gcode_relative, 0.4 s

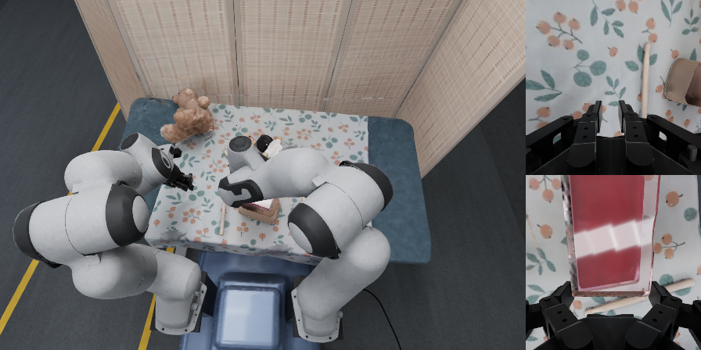R 359 41 129, 0 1 -100, -95 30 0, 83. L 360 266 137, 1 -34 -94, 0 -94 34, 20. Camera -153 -41 1196, 48 1 -88, 4 -100 1

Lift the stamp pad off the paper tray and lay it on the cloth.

T1 G91 G1 X4.2 Y-13.0 Z0.0 A0.5 B0.5 C-2.3 S42.8
T2 G91 G1 X0.0 Y0.0 Z0.0 A0.0 B0.0 C0.0 S14.6
